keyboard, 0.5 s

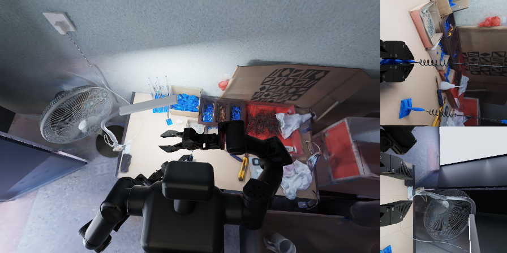R -122 854 229, -89 45 8, 9 1 100, 45. L 9 1115 200, 76 34 56, 59 0 -81, 8. Camera 1157, 1 94 34, 100 -1 0

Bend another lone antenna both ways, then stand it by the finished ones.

L> a53 r17 w8 q5 x8
